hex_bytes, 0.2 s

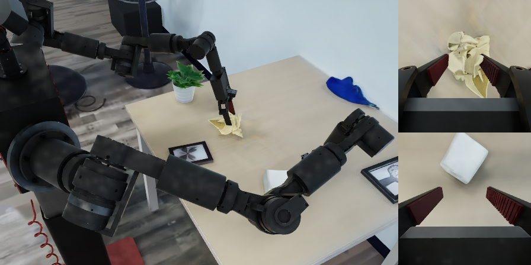R 327 880 730, -12 97 22, 87 0 49, 86. L 132 926 1143, 28 96 -7, -26 1 -96, 64. Camera 985, 0 66 75, 100 0 0

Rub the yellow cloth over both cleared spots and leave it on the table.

8008008008008008000009E198E89A80996D7F0548
